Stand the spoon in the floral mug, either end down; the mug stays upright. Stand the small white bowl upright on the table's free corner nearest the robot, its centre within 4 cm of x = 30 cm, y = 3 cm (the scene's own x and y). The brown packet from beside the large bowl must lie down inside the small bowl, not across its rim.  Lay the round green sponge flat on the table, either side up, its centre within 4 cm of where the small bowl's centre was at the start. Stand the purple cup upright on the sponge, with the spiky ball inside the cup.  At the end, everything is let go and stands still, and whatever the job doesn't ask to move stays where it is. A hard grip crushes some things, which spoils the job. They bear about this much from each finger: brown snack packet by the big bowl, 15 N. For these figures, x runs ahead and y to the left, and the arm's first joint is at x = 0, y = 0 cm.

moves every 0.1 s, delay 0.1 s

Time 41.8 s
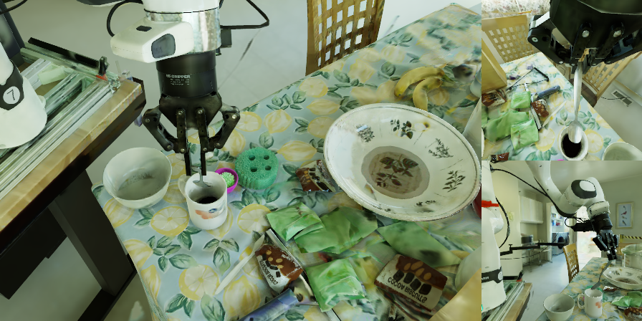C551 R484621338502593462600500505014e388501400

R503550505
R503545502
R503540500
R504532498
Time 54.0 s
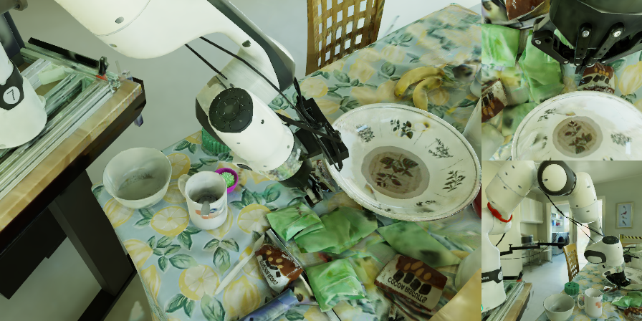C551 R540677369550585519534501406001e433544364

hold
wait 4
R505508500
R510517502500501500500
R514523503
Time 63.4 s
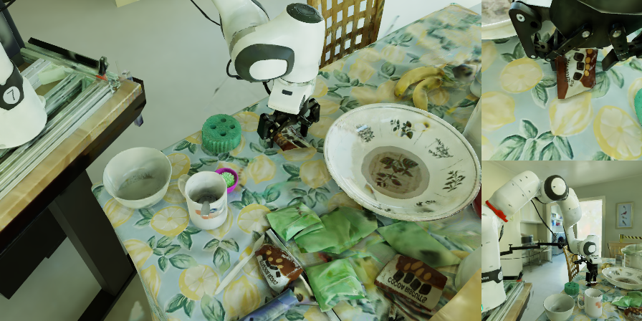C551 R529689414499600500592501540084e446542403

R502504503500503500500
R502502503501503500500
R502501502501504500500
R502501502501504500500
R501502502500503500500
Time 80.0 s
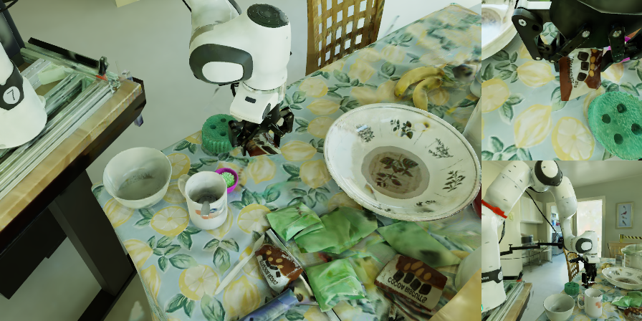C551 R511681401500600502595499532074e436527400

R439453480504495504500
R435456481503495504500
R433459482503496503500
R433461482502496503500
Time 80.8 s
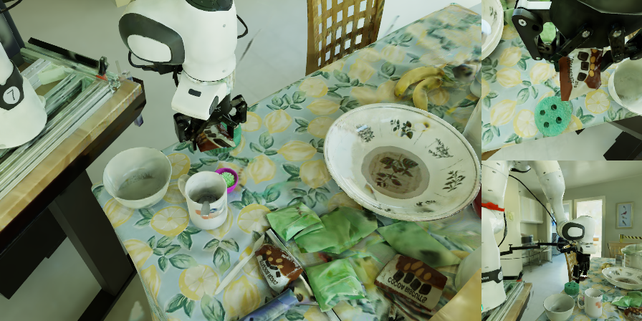C551 R485663390496599510592500540074e413509396

R432470482502496503500
R431476481503495503500
R431482480503494502500
R434497481504493503500
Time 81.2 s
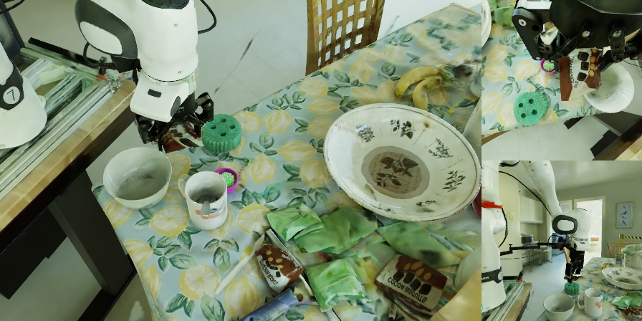C551 R467655384493599513589501545074e398503399

R437511482505493503500
R451529488506493503500
R463542492506493503500
R479545495504495502500
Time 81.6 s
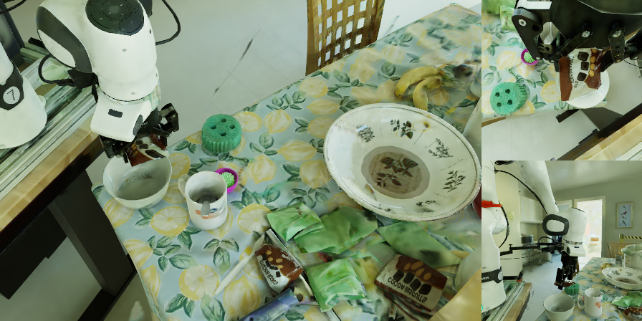C551 R452659379490598518586500551074e394502399

R488545497502497502500
R494533497
R498520497
R500509497
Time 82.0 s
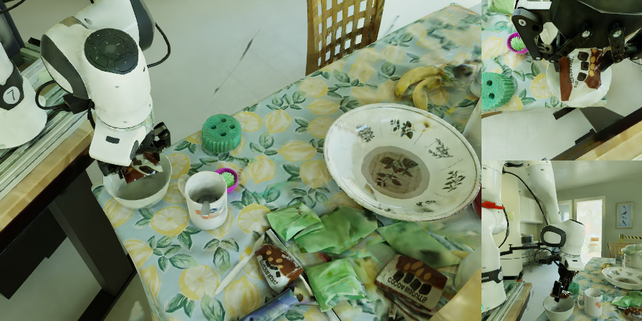C551 R447670379487597520584500555074e403506393

R501502497
R500500497
R499500497
R498500498
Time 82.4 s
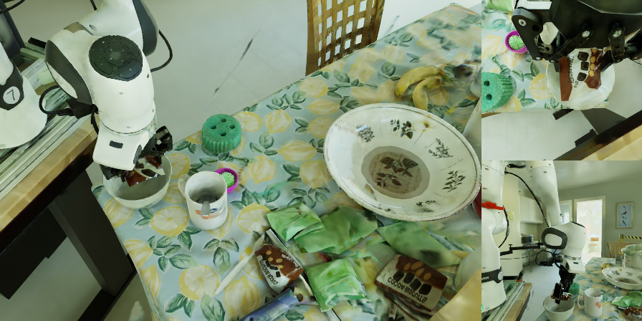C551 R448671379487597520584500555074e406507392

R498500499
R498500499
hold
hold
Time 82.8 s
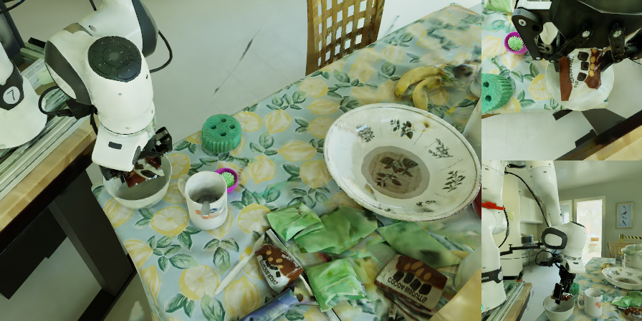C551 R448671378487597520584500554074e406507392

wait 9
R498508501
R496516502
R496524502
R497529503
R500528503
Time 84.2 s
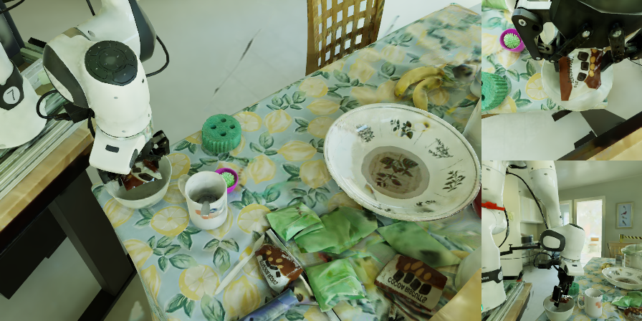C551 R446674378488597519584500555074e408508390

R503525504
R506517504
R508511503
R509506502
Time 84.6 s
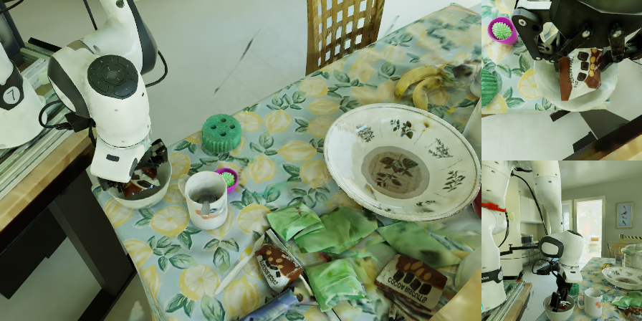C551 R444680378487597518583501555074e413512388

R509503502
R508502502502501500510
R506502502502501500510
R504503502502501500509
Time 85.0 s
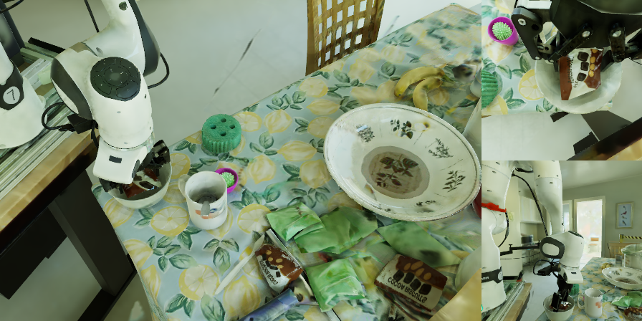C551 R445681378487597518584501555075e415512387

R502502502
R500502501
R500501501
hold
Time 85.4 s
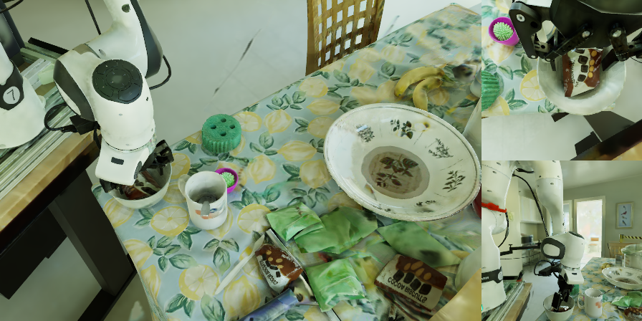C551 R446681378487597519584500554084e415513386

hold
hold
hold
R500487499
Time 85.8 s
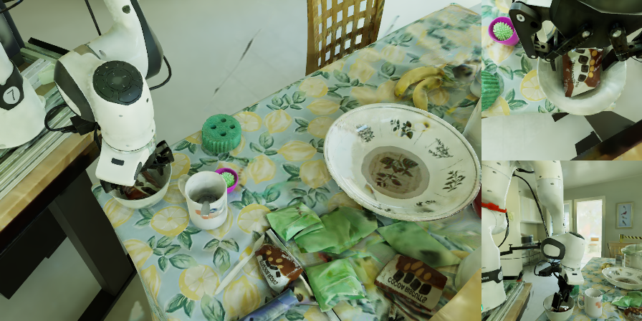C551 R446682378487597520584500554084e415513386

R499475497
R499458494499501500493
R498443490498502500493
R505434491492511499495
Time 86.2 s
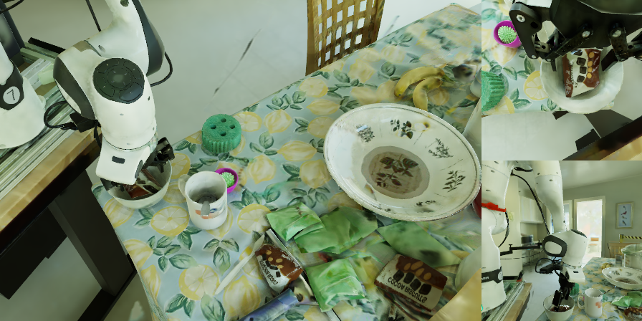C551 R447677378487597522584499554080e411511388

R510430496486521499500
R530440507482528499500
R546451517481531498500
R564471523482531498500
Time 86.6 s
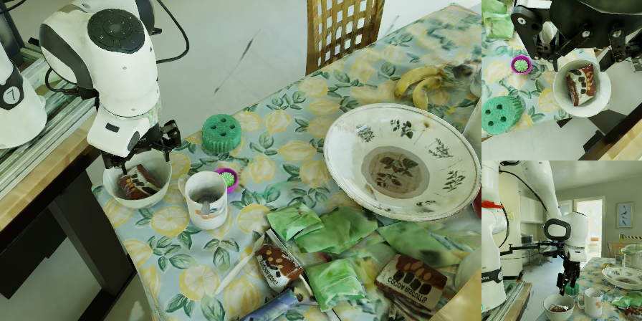C551 R455660375491599513593503537077e398503396

R575488525483530499500
R579507521484530499500
R559515513488523500500
R559528511488524500500
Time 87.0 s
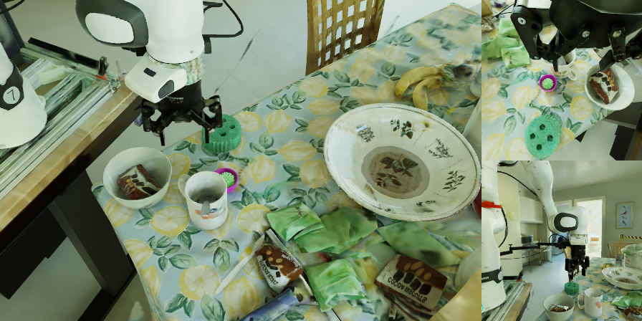C551 R475653382496600498600504508077e399504400

R548543505487527500500
R544554502484531499500
R529556498486525499500
R518554495490517499500
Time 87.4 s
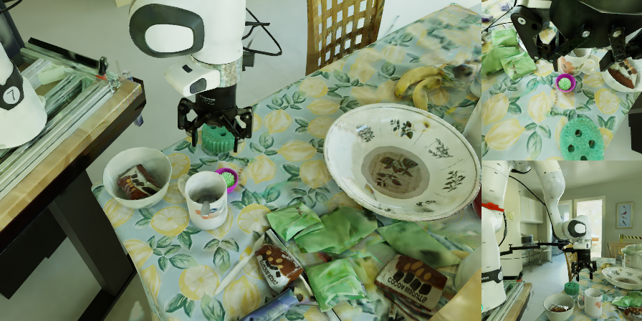C551 R487661384494599489599504485077e413509398

R512537494493509498500
R509520494495505498500
R508506496496502497500
R508499498497501497500
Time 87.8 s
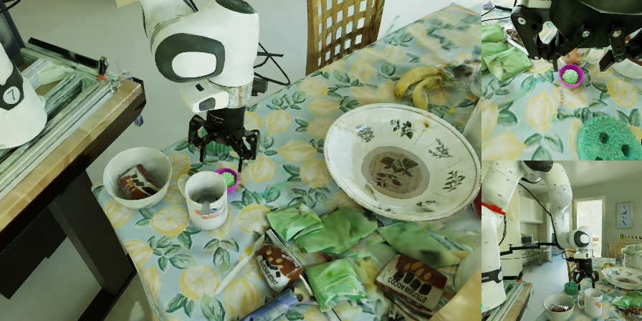C551 R490675383490598483596505471077e426518398

R506497499497500497500
R504498500498500497500
R503498501498500497500
hold
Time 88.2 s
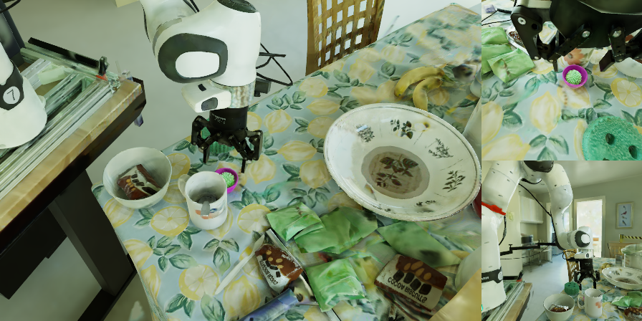C551 R492675383492598481595502470077e427519399

hold
R497500500
R496500500
R497500500
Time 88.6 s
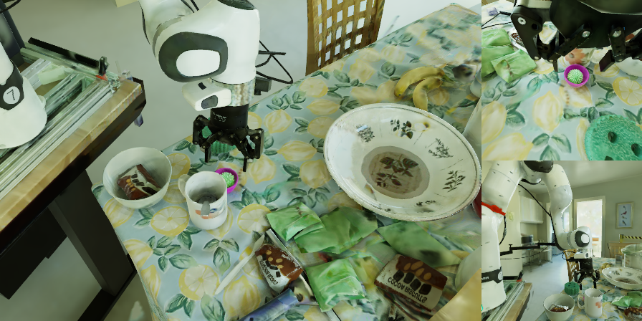C551 R492675383493598480595501470077e427519400

R498499500
hold
R500498500
R500498500
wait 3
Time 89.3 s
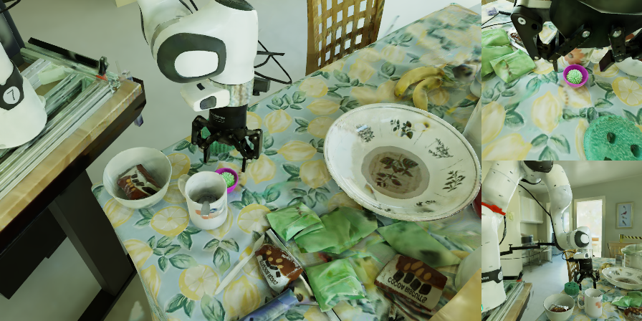C551 R492675383493598480595501470077e427519400

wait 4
R499509498
R498519495
R498528493
R499535492
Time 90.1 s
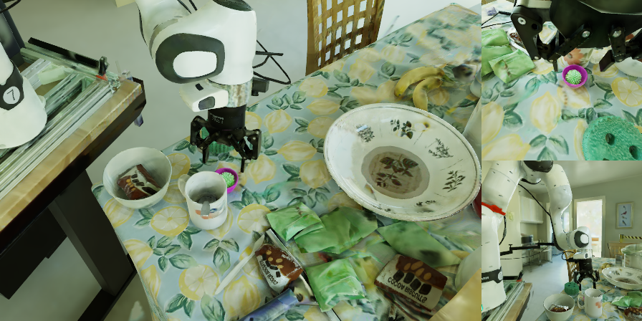C551 R491675383493598480596501470077e427518400

R500536493
R502534494
R506525496
R509517497
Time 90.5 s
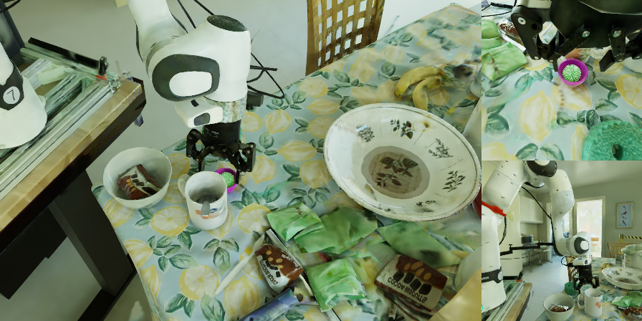C551 R489683381493598481595501470077e431523399

R506512499
R505511500
R504511500499500501460
R503511499499500501460
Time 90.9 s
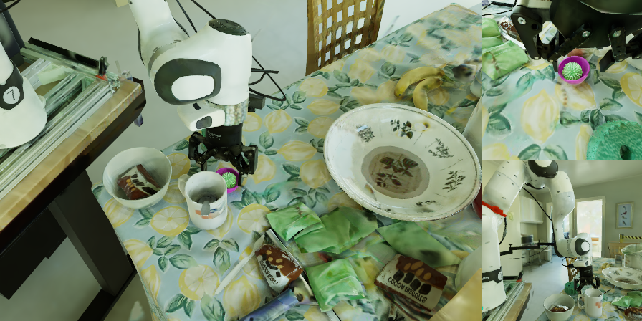C551 R490684380494598481595500470076e432524399

R502511499499500501460
R495512500500500502460
R489513501500501503460
R488513501501501503460
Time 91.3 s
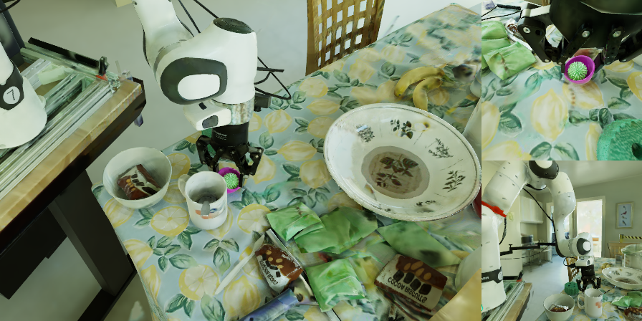C551 R494683380496598480596498471053e433525399

R488513501501501503460
R489511501501501503460e506507499
R492511500501501503460
R498506500500500501463
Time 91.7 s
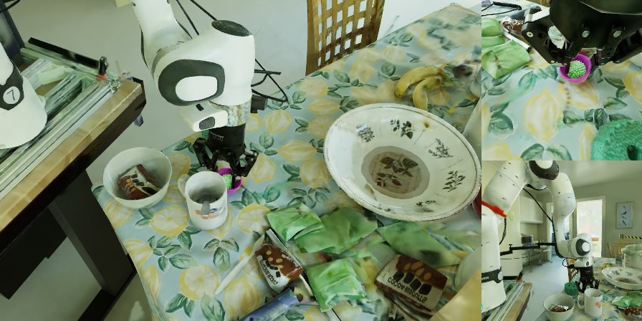C551 R491684380494598480596500470036e433525399

R497505500500501501465
R498505500500501501466
R498505500500500501466
R498505500
R498505500
R498505500
R498505500
R498506500
R498506500
R496501501501500501514
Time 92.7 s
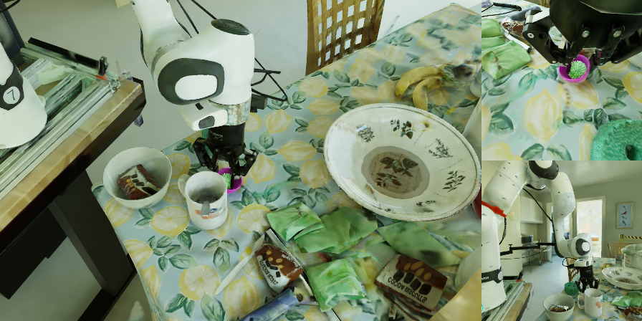C551 R491684380494598480595500470034e433524399

R495497502501500501509
R493496502501500501514
R492495503501500501508
R494490504501500501507
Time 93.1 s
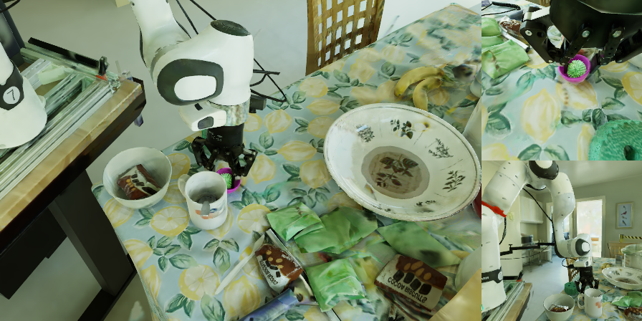C551 R490685380493598480595501470046e433525400

R496485504
R498478505
R500472506
R501466507
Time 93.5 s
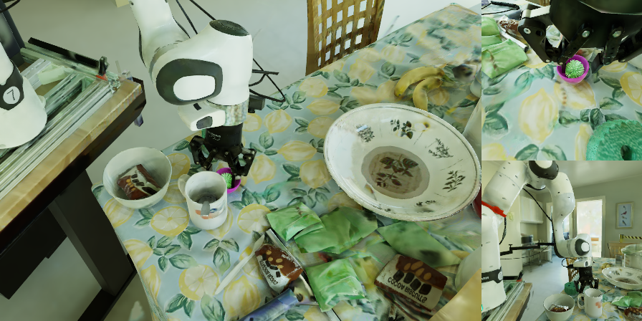C551 R490684381493598480596501470051e433524400

R501463506
R501467505501501500520
R500471504501501500520
R498478503502500501531
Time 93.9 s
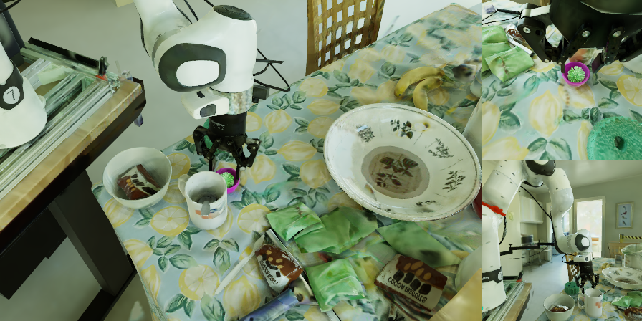C551 R492678382494598479595500470057e430521400

R496483503502500501522
R495486503502500501513
R495487502
R495487502
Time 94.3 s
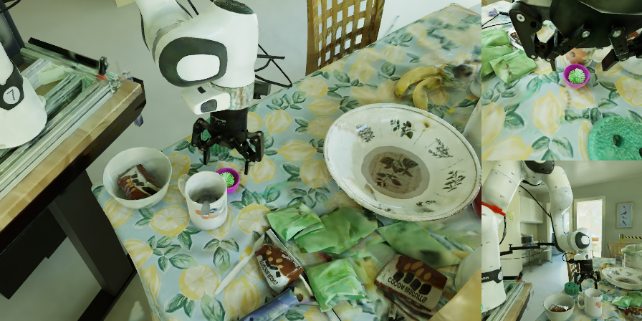C551 R492676382494598479595499470084e428520400

R496487502
R496488501
R497490501
R497495500
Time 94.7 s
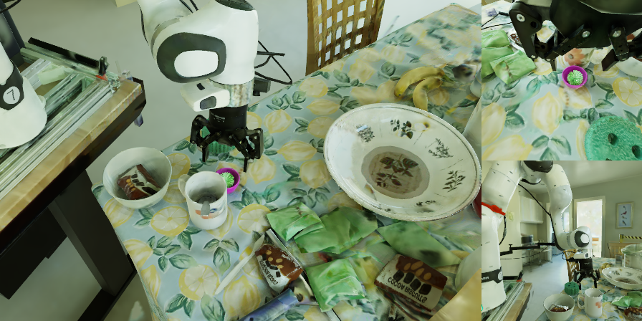C551 R492674382493598480595500470084e427518400

hold
hold
R501503500
R502503500
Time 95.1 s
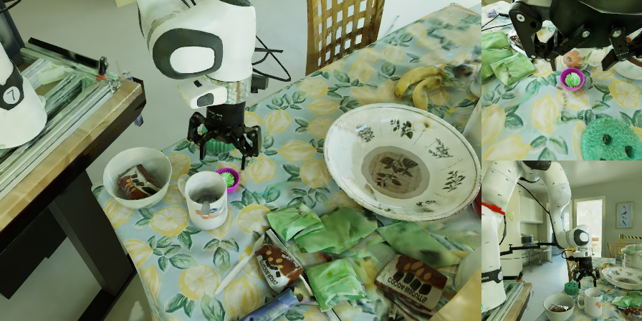C551 R491673382493598481595501470084e425517400

R503502500
R503502500
R503502500
R503502500
R503502500
R503502500
R504508499
R505514498
R504521497
R504526496
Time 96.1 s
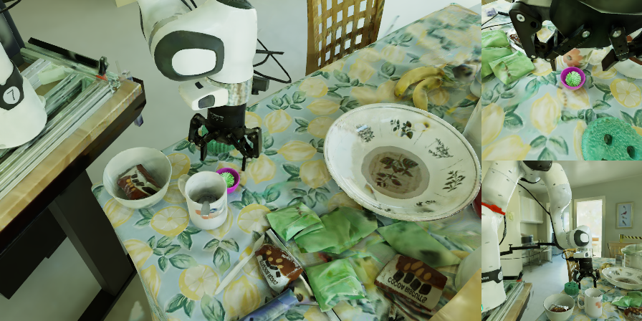C551 R491674382493598481595501470084e426518400

R504528494
R503528492
R503524492
R504521492
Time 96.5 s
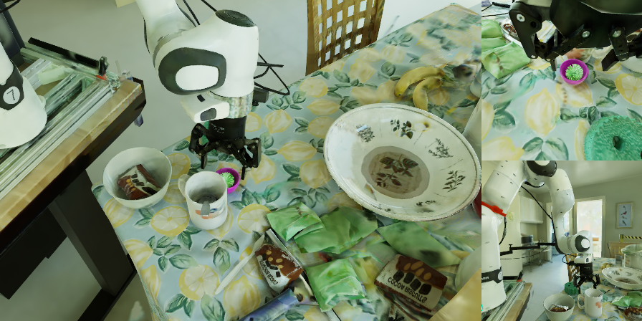C551 R491682382491598482595503470084e431522399

R505514494
R505507495
R505503496
R504500496498500498500
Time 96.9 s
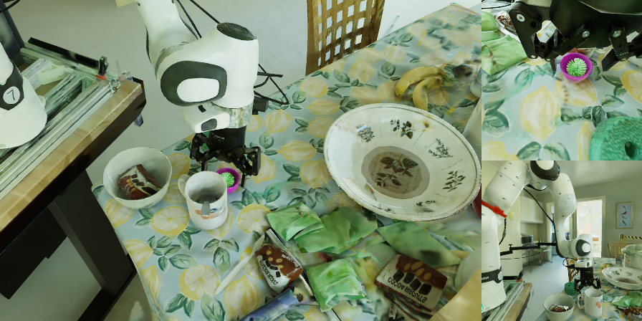C551 R490686381491598483595503470084e434526398

R504500496
R503500496
R502500497
hold
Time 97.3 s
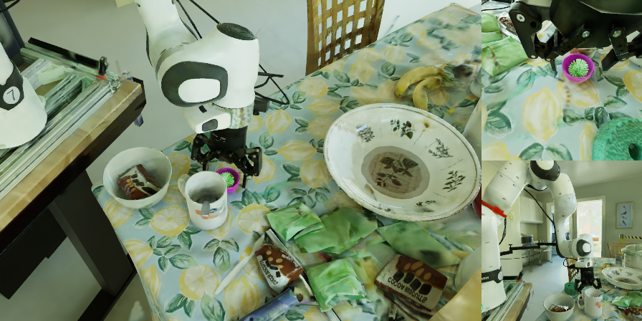C551 R491686380492598482595502470084e434526398

hold
hold
hold
hold
